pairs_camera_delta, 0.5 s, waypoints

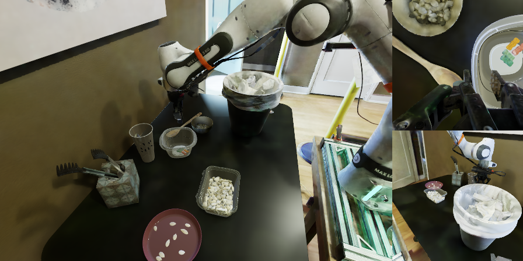R -76 -56 915, 9 76 64, -3 65 -76, 31. Camera 655, -3 -79 -61

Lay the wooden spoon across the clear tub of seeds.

position x=-13 y=-39 z=+88 rotation rx=+2.5 ry=-30.8 rz=-26.2 grip=-1
